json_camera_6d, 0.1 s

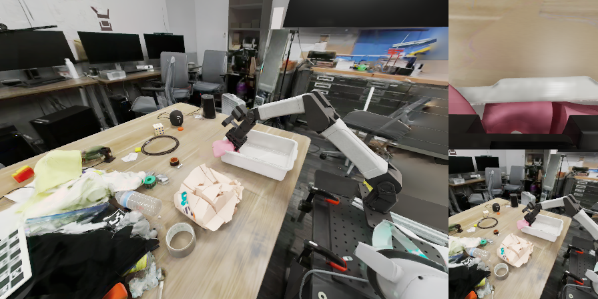R 65 3 871, -47 55 69, 49 -48 73, 32. Camera 541, 2 -82 -58
{"arm": {"position": [0.065, 0.003, 0.871], "rotation": [-0.732, -0.680, 0.040, 0.489, -0.485, 0.725], "gripper": 0.032}}

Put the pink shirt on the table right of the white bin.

{"arm": {"position": [0.066, 0.005, 0.870], "rotation": [-0.736, -0.675, 0.043, 0.491, -0.490, 0.720], "gripper": 0.000}}
